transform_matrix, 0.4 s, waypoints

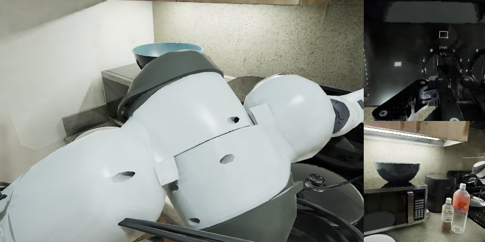R 805 -304 285, 93 -4 -36, 5 100 0, 14. Camera -13 -332 618, 70 54 -46, 61 -79 0
matrix: -0.361 0.046 0.932 0.805 0.014 0.999 -0.044 -0.304 -0.933 -0.002 -0.361 0.285; gripper: 0.014

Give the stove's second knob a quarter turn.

matrix: -0.345 -0.110 0.932 0.805 -0.425 0.904 -0.050 -0.305 -0.837 -0.413 -0.358 0.285; gripper: 0.000
